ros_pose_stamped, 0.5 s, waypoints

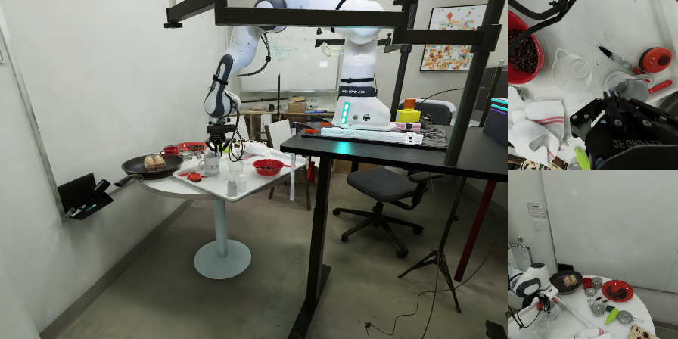R 616 65 95, 0 0 -100, 68 74 0, 5. Camera -173 1008 473, 49 -80 -35, -86 -52 -1
pose: {position: {x: 0.6156, y: 0.0651, z: 0.0952}, orientation: {x: -0.364, y: -0.931, z: -0.001, w: 0.001}}
gripper: {position: 0.0051}

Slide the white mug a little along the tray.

pose: {position: {x: 0.6211, y: 0.0312, z: 0.1015}, orientation: {x: -0.364, y: -0.932, z: -0.001, w: 0.002}}
gripper: {position: 0.0000}
